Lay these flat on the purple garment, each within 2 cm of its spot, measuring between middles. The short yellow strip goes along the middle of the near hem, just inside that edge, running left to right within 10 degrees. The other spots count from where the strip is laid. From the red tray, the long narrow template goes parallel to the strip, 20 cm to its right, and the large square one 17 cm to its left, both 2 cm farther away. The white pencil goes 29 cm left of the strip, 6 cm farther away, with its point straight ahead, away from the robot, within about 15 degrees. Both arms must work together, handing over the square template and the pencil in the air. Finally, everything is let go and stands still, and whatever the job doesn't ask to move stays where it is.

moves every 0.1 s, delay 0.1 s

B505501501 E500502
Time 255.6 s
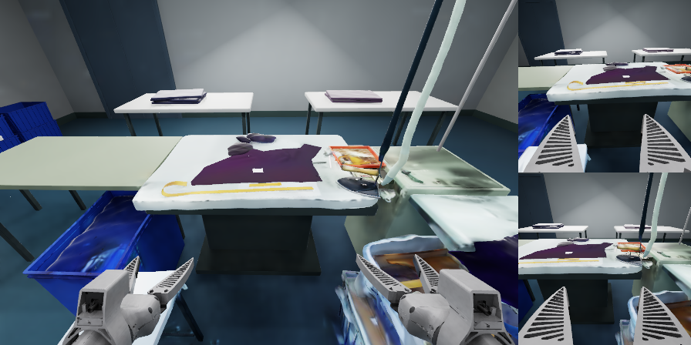C533 R573610325503535594600501497119e549560164 L442612328504536593600499496119e437557165 E500533

B510501501
B515501501
B519501501
B521502500
B522502500
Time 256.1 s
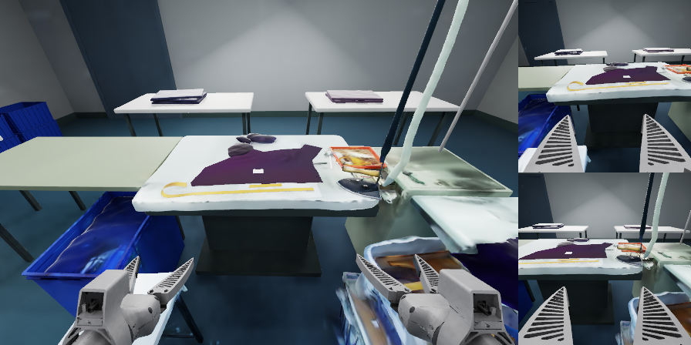C533 R573610325503535594600501497119e549560164 L443612328504536593600499496119e437557165 E500533

B522502500
B522502500
B522503500
B522503500
B522503500
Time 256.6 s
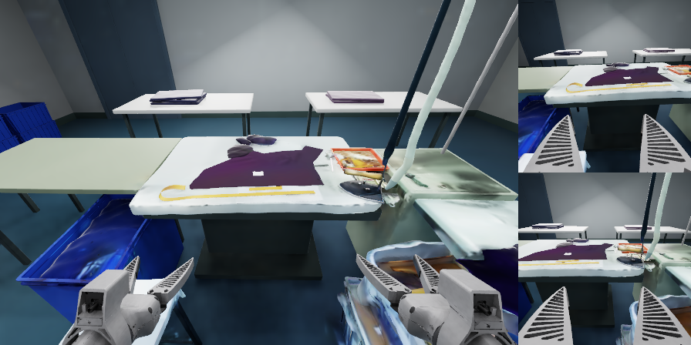C533 R576610327502535594600501497119e554559165 L446611329503536593600499497119e442557166 E500533

B522503500
B522503500
B521503500
B521503500
B521503500
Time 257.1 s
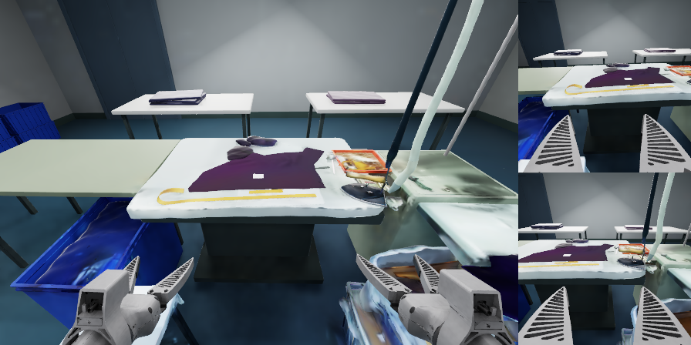C533 R570610325502535594600501497119e547560164 L440612327503536593600499497119e435557164 E500533

B522503500
B522503500
B522503500
B522503501
B522503501
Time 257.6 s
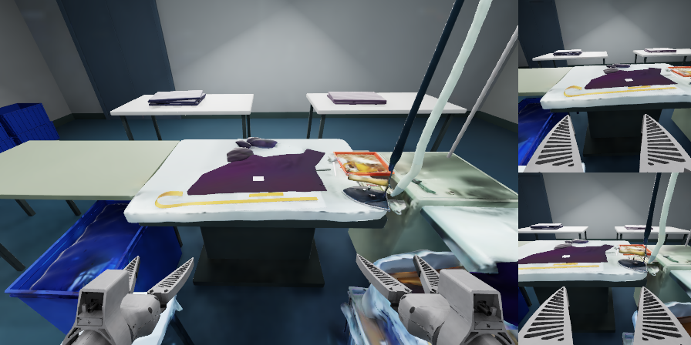C533 R574608328503535594600501497119e550558166 L444610331504536593600499496119e438555168 E500533

B522503500
B522503500
B522503500
B522503500
B522503500
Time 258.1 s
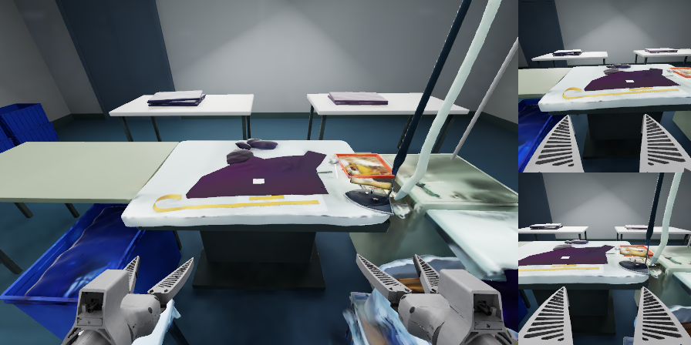C534 R571614326502535594600501497119e548563165 L441615329503536593600499497119e436560166 E500533

B522503500
B522503500
B522503500
B522503500
B522503500
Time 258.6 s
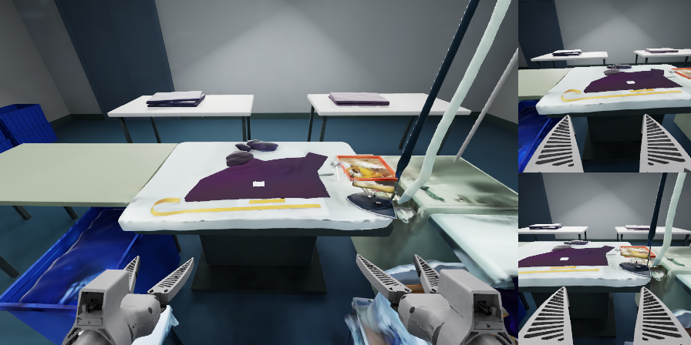C533 R574615326502535594600501497119e551564165 L444617328503536593600499497119e439562165 E500533

B522503500
B521503501
B521503501
B521503500
B522503500
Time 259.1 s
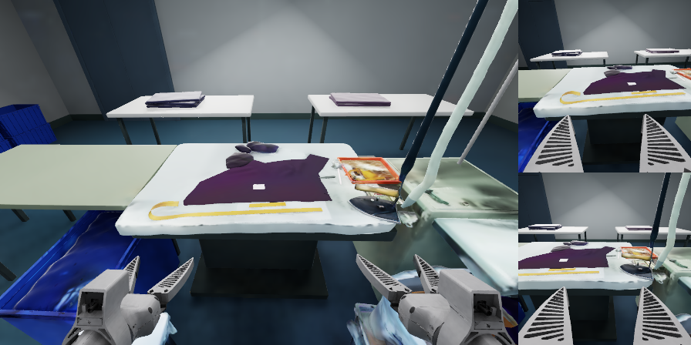C533 R576613325502535594600501497119e553562163 L446614327503536593600499497119e441560164 E500533

B522503500
B522503500
B522503500
B522503500
B522503500
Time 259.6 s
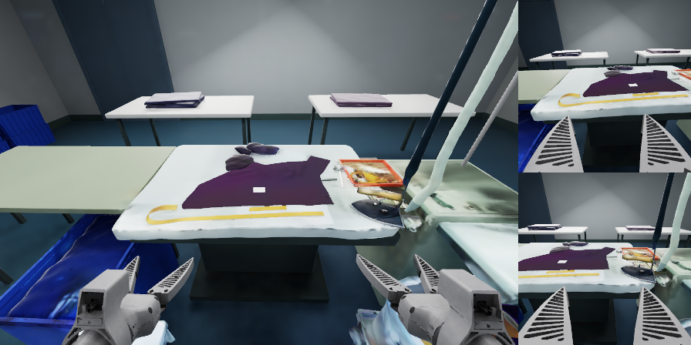C533 R572611325502535594600501497119e549560163 L442613327503536593600499497119e437558164 E500533

B522503500
B522503500
B522503500
B522503500
B522503500
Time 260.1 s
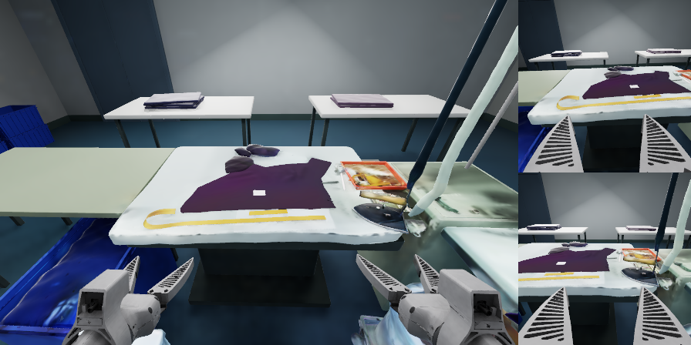C533 R567608328503535594600501496119e543557166 L437609331504536593600499496119e431554168 E500533

B522503500
B522503500
B521503500
B521503500
B521503500
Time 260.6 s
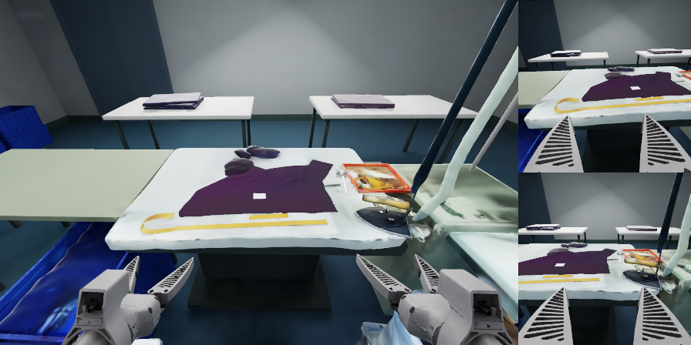C533 R573613330503535594600501497119e550562168 L443614332504536593600499497119e438560169 E500533

B522504501
B522504500
B522503500
B522503500
B522503500
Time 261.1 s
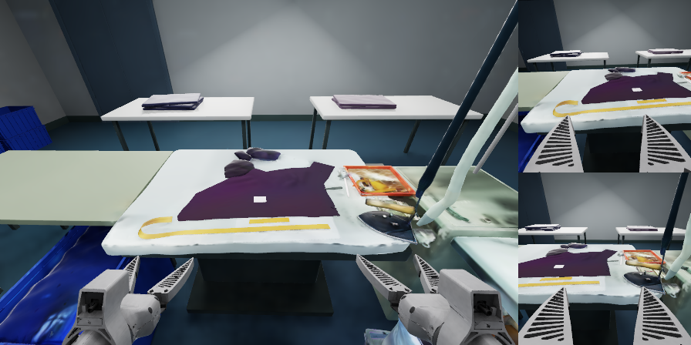C533 R576608325502535594600501497119e553557163 L446610327503536593600499497119e441555164 E500533

B522503500
B522503501
B522503501
B522503500
B522503500
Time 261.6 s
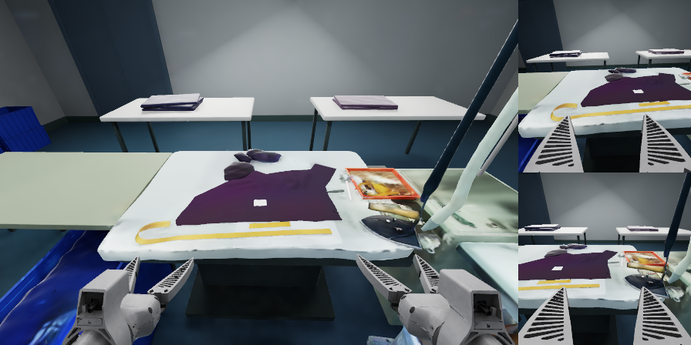C533 R572609323502535594600501497119e549559161 L442611325503536593600499497119e437556162 E500533

B522503500
B522503500
B522503500
B522503500
B522503500
